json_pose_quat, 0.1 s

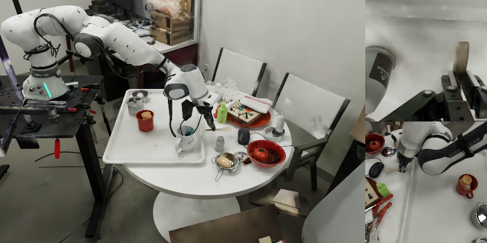R 815 -186 55, 37 -1 -93, -3 100 -2, 12. Camera 644 -1200 828, 2 81 -59, 100 -2 0
{"arm": {"position": [0.815, -0.186, 0.055], "rotation": [0.188, -0.015, 0.982, -0.007], "gripper": 0.012}}

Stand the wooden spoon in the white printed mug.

{"arm": {"position": [0.806, -0.188, 0.099], "rotation": [0.148, -0.064, 0.985, -0.062], "gripper": 0.000}}
